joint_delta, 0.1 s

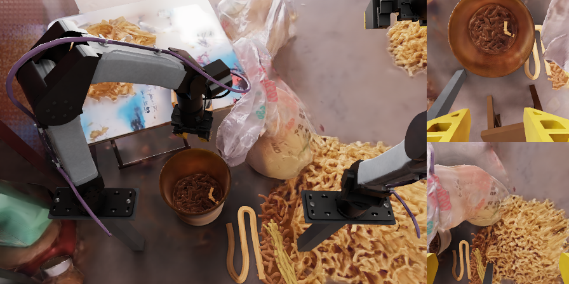R joints -12 77 99 -82 -5 -12, 279 -355 317, 50 -1 -87, 1 -100 2, 93. L joints -53 101 63 -52 0 -42, 179 70 38, 0 0 -100, -20 -98 0, 38. Camera -244 0 718, 51 2 -86, 2 -100 -1

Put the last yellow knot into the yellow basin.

L524515584436497557501
